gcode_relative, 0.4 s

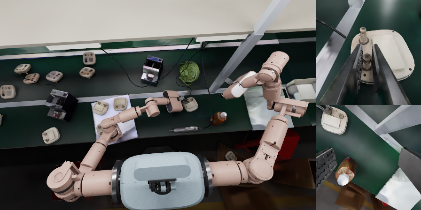R 417 -407 291, 26 1 -96, 60 -78 16, 82. L 462 -224 49, 17 -80 -58, -98 -21 0, 11. Camera 61 9 1125, 34 -2 -94, -7 -100 0

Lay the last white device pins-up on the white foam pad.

T2 G91 G1 X-1.3 Y-1.8 Z1.0 A-0.1 B-0.2 C-0.4 S0.0
